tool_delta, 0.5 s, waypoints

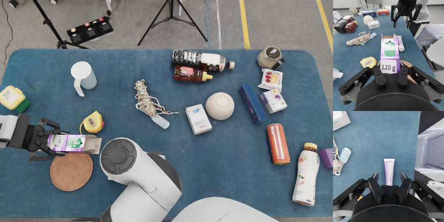R -88 737 70, 0 100 0, -4 0 -100, 70. L -335 721 164, 72 69 -4, -6 0 -100, 52. Camera 844, 1 93 36, 100 -1 0

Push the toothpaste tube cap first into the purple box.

R497500585500500498501 L500500500500500500460
